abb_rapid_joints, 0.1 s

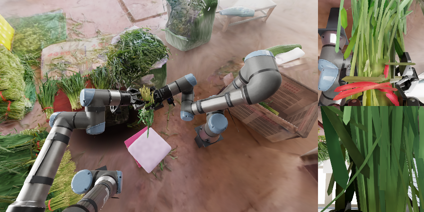R joints -30 -80 -142 25 118 172, 244 -24 592, 2 97 -26, -100 2 0, 74. L joints -113 -68 -120 -51 41 -129, 241 -38 642, 1 -82 -57, 100 2 0, 46. Camera -183 61 1347, 44 -19 -88, -39 -92 0
T_ROB_R: MoveAbsJ [-29.7,-79.9,-141.9,24.9,117.5,171.6], vmax, fine, tool0;
T_ROB_R: g_MoveTo 74.1;
T_ROB_L: MoveAbsJ [-113.3,-68.3,-120.3,-50.9,41.5,-128.5], vmax, fine, tool0;
T_ROB_L: g_MoveTo 46.5;

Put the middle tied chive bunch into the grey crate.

T_ROB_R: MoveAbsJ [-29.4,-80.1,-142.0,25.2,117.4,171.7], vmax, fine, tool0;
T_ROB_R: g_MoveTo 32.3;
T_ROB_L: g_MoveTo 5.2;
